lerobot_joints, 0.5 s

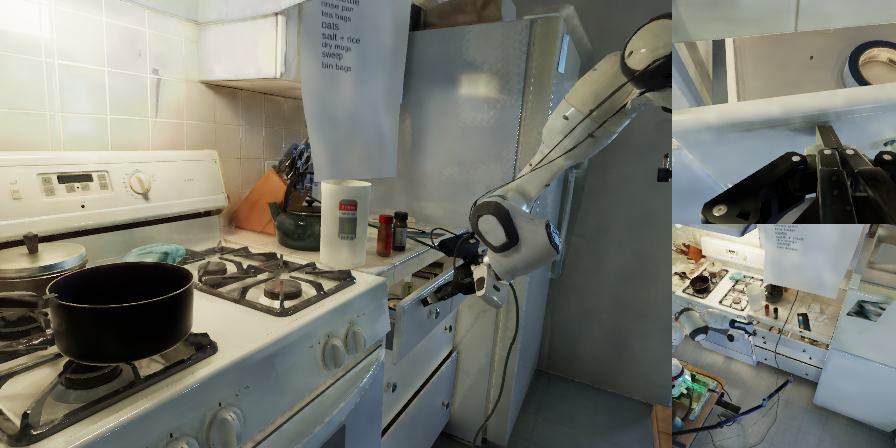R joints -51 39 22 -110 141 164 10, 602 -320 -71, 76 -11 -64, -13 -99 1, 0. Camera 248 643 317, 54 -82 -20, -83 -56 5
{"j1.pos": -50.8, "j2.pos": 39.1, "j3.pos": 21.8, "j4.pos": -109.9, "j5.pos": 141.5, "j6.pos": 164.1, "j7.pos": 10.4, "grip.pos": 0}

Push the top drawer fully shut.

{"j1.pos": -44.2, "j2.pos": 52.2, "j3.pos": 22.5, "j4.pos": -88.2, "j5.pos": 139.5, "j6.pos": 174.2, "j7.pos": 14.7, "grip.pos": 0}
